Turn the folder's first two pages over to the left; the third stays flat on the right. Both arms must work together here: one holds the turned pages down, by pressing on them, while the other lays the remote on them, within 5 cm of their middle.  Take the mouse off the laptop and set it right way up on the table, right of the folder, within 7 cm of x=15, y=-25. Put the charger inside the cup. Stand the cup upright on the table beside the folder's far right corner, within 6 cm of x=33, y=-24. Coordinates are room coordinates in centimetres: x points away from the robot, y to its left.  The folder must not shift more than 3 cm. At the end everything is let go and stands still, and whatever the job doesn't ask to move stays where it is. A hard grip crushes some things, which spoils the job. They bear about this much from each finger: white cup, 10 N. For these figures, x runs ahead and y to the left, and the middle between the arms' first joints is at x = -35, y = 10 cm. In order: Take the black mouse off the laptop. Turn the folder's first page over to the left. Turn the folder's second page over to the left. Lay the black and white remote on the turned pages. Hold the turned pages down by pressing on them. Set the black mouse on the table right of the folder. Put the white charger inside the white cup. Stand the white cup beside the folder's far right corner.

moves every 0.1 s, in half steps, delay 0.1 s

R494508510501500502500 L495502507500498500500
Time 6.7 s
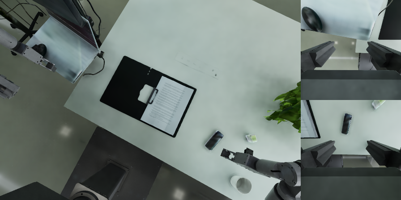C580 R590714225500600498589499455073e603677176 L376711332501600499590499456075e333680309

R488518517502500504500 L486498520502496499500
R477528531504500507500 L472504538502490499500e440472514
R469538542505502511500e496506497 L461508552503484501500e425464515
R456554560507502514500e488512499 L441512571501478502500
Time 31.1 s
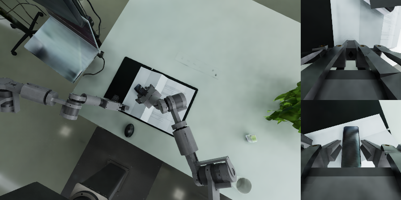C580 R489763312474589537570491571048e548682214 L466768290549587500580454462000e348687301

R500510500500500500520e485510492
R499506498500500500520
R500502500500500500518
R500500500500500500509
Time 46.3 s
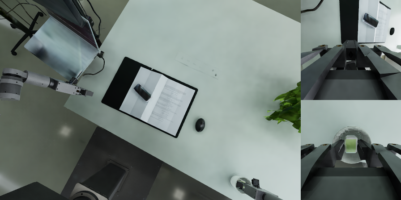C580 R618757189500600500596500473030e623645117 L424731303548588499581455462000e316688292

R500502500500500500508
hold
hold
hold
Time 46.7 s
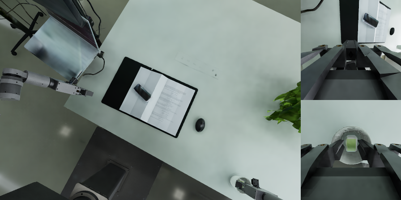C580 R619757189500600500596500473034e623643117 L424731303548588499581455462000e316688292

R500490500
R500480500
R502456499
R500434500
R520442495521502501500
R534460488537502502500
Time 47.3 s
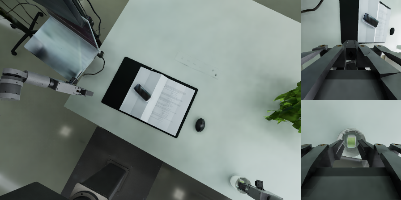C580 R619746191499600509596504472034e625630116 L424731303548588499581455462000e316688292

R525480479521502498500
R524496477520502499500
R531502487534500501500
R530504479525504501500
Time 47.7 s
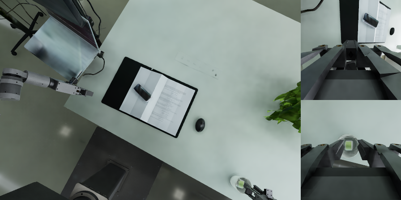C580 R625743189498595531597510477034e626603114 L424731303548588499581455462000e316688292

R524506477513510500500
R510502493507506501500
R502502495e493510481
Re496508487
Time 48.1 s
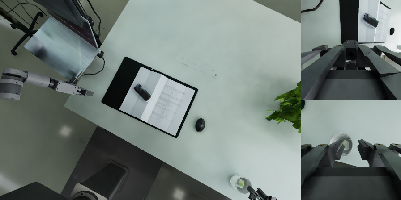C580 R627744186499593537596512473034e625597115 L424731303548588499581455462000e316688292

R500502496
hold
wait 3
R499510498
R499520498
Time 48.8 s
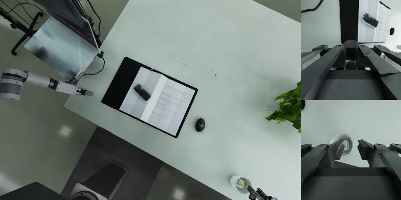C580 R628744186499593537595512473034e624600112 L424731303548588499581455462000e316688292

R499534498
R500544500
R498536501
R499524503
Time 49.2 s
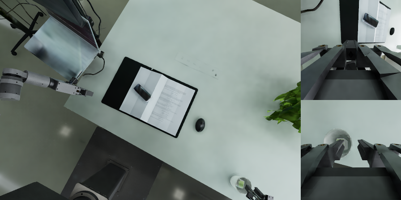C580 R627752185499593537596512473034e623609107 L424731303548588499581455462000e316688292

R501512502500500500474
R501504502500500500474
R500500500500500500481
hold
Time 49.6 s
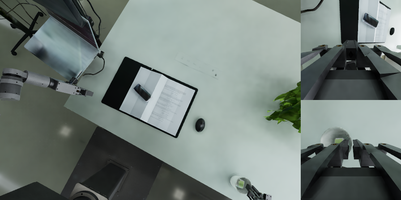C580 R627753186499593537596512473006e623613106 L424731303548588499581455462000e316688292

hold
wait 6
R500494500
R500488500
R500480500
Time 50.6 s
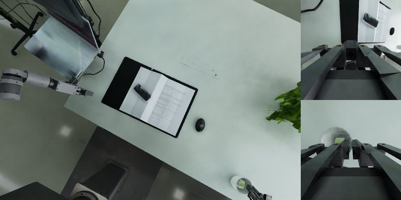C580 R628753184499593536596511473006e623611106 L424731303548588499581455462000e316688292

R499474498
R502476499
R501482497
R499492498
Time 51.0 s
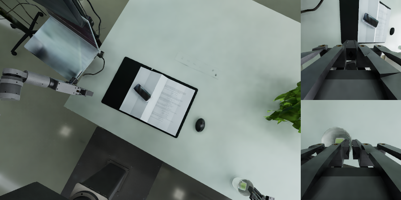C580 R628748184499593536596511473006e624605109 L424731303548588499581455462000e316688292

hold
hold
hold
R495500518
R493500535
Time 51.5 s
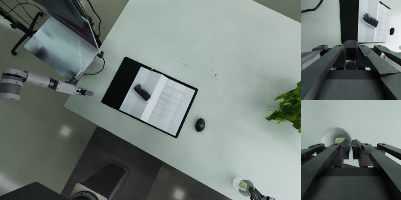C580 R627748186499593536595512471006e625606110 L424731303548588499581455462000e316688292

R488498557
R486498567
R479498595
R474498615
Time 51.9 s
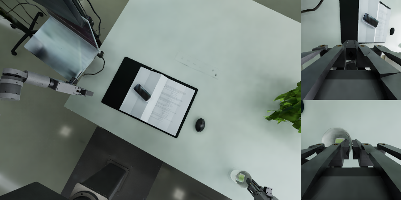C580 R624748198499594535595511472006e625618112 L424731303548588499581455462000e316688292

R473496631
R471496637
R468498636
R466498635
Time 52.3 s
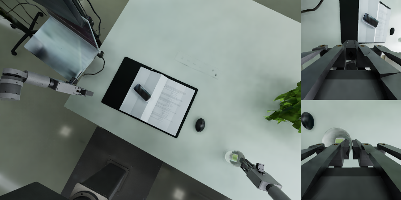C580 R618748226499593536596511473006e623646122 L424731303548588499581455462000e316688292

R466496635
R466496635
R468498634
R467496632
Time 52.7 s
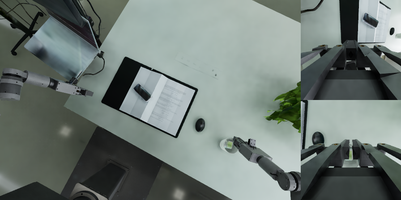C580 R611747253499593537596512473006e618665145 L424731303548588499581455462000e316688292

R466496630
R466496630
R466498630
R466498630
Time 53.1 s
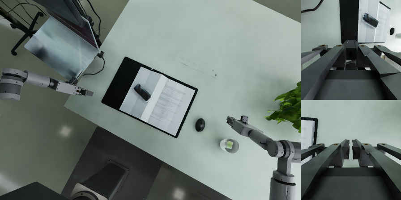C580 R604748283499593537595512473006e608672175 L424731303548588499581455462000e316688292

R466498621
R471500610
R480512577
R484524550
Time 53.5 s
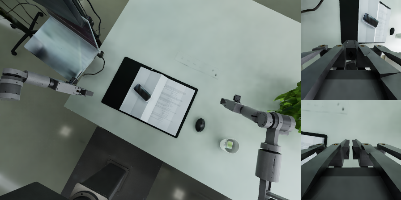C580 R599748302498593538596512473006e599672192 L424731303548588499581455462000e316688292

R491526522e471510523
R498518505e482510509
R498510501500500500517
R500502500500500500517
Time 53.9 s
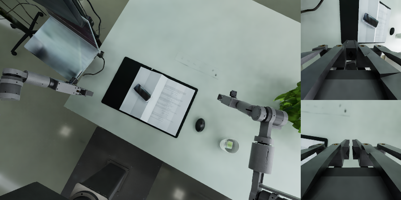C580 R599753304499593537596511473009e595673196 L424731303548588499581455462000e316688292

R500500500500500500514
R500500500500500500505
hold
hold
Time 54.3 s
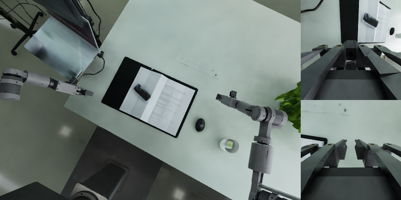C580 R599753304499593537596511473020e595673196 L424731303548588499581455462000e316688292

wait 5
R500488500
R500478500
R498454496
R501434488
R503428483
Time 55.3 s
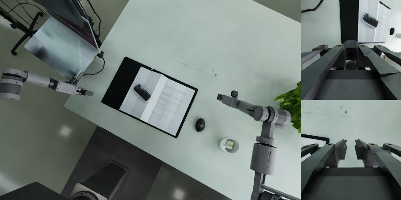C580 R598745302499593536596511473020e598671195 L424731303548588499581455462000e316688292

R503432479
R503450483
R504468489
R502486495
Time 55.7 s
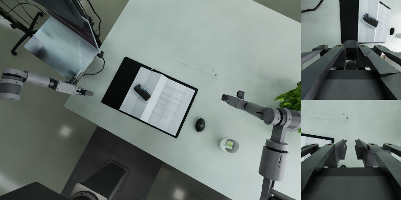C580 R599734299499593536596511473020e601669194 L424731303548588499581455462000e316688292

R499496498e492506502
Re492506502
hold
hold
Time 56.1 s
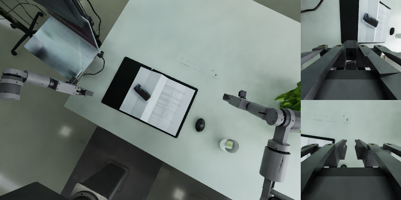C580 R599732299499593537595512473020e601669194 L424731303548588499581455462000e316688292

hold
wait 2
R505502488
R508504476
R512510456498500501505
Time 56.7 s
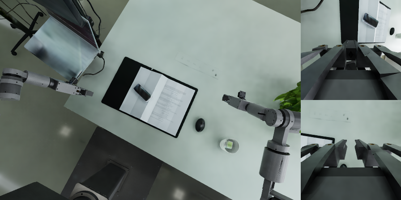C580 R600733297499593537596511473020e603670190 L424731303548588499581455462000e316688292

R515512444500500500505
R523516420500502500507
R530518401500502500506
R532520393498500501507
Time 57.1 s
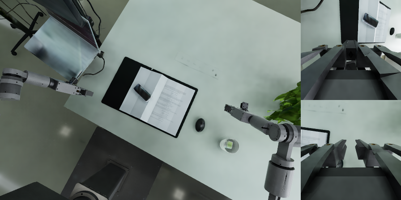C580 R603736281499593537596511473024e608671175 L424731303548588499581455462000e316688292

R535522385498500501506
R534522383499500498508
R534522383499500498506
R532520388500500500507
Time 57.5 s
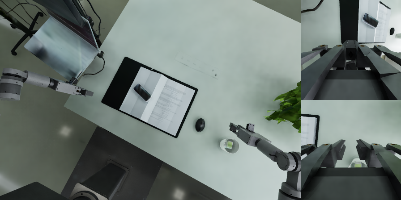C580 R610740257499593536596511473029e615669152 L424731303548588499581455462000e316688292

R533520390498502501506
R525518410498500501507e508470412
R519514430500500500505e502474430
R512510452500502500505
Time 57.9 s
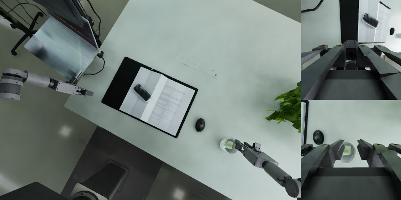C580 R616744237499593536595512473033e618662132 L424731303548588499581455462000e316688292

R510508462
R506502484
R502502495
hold
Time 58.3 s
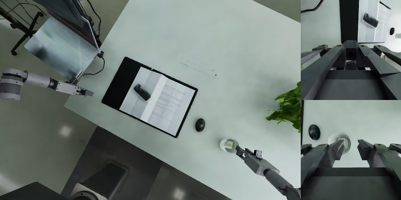C580 R617745234499593536595511472034e618660127 L424731303548588499581455462000e316688292

hold
R496508502
R491516504
R493532504
R498544501
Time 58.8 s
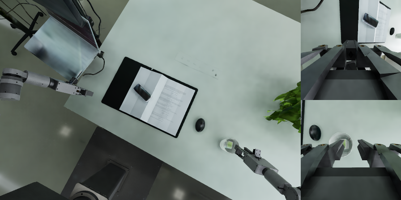C580 R616747235499593537595512473034e618662128 L424731303548588499581455462000e316688292

R497538499
R497526499
R500512500500500500474
R500504500500500500474
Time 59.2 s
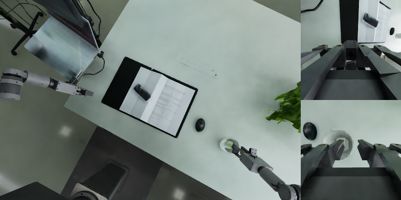C580 R616753235499593537595512472019e616665128 L424731303548588499581455462000e316688292

R500500500500500500481
hold
hold
hold
